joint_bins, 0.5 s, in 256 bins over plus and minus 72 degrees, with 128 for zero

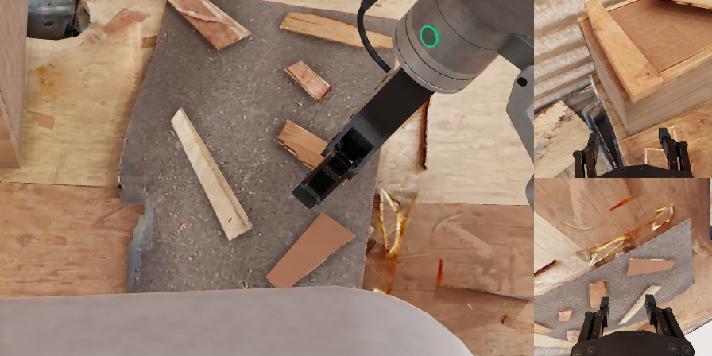R joints 105 27 -129 -79 -81 -38 -28, 467 -65 46, -1 44 -90, -82 51 26, 43. L joints 2 54 -31 -102 -23 59 -54, 470 433 185, 75 -32 -58, -38 -92 1, 72. Camera -11 -6 842, 51 -2 -86, -3 -100 0

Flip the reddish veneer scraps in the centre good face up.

125 123 127 136 116 126 106 152 128 128 128 128 128 128 128 255
